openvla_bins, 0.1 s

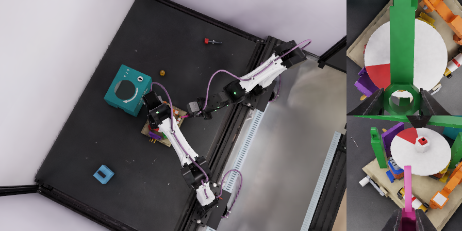R 74 -1 1273, -78 37 50, -31 -93 20, 9. L -56 24 1259, -4 12 99, 95 -30 8, 28. Camera 1369, 0 -22 -98

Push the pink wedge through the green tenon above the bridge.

128 128 128 128 128 128 0 128 128 128 128 128 128 0
